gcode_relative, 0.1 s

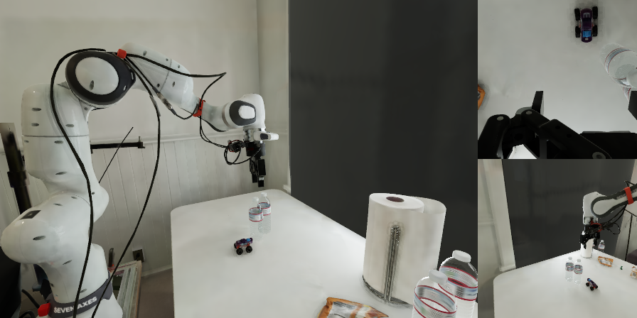R 560 82 283, -4 -13 -99, 22 97 -14, 88. Camera 228 -561 533, 37 91 -19, 92 -38 -5

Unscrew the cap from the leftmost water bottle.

G91 G1 X11.6 Y21.2 Z-10.6 A1.4 B-0.3 C-0.2 S87.6
